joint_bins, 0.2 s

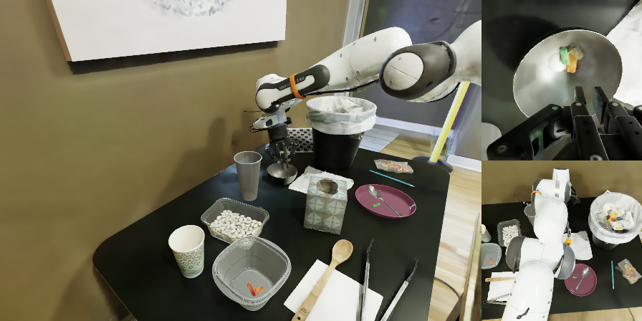R joints -15 71 12 -45 -13 96 -132, 691 -118 84, -32 3 -95, -77 -58 24, 16. Camera 214 600 562, 63 -62 -47, -72 -70 -4

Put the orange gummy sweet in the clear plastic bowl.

129 132 128 133 128 127 128 48
